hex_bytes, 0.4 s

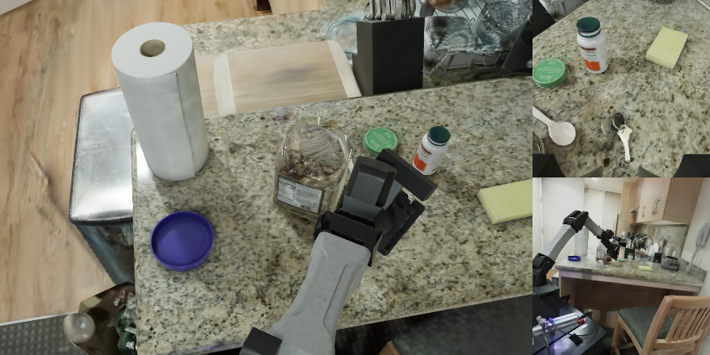R 207 743 395, 59 62 52, 66 0 -75, 38. Camera 817, 0 83 56, 100 -1 0

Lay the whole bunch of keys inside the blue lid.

89D7FC9B771B85A88C7B9
